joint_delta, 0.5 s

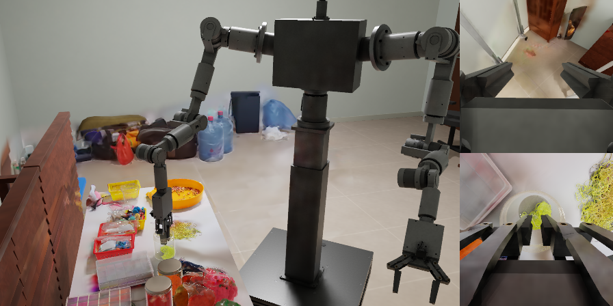R joints 120 -86 -62 -50 -1 80 71, 561 -417 73, 0 1 -100, -98 -19 0, 14. L joints 77 97 -97 -81 11 45 -16, 699 463 223, 74 -1 -67, -2 -100 0, 74. Torso joints 147. Base. Camera 1671 423 930, -84 -42 -34, -45 89 0

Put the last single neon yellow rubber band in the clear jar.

R503501501514500488500512 B500500500
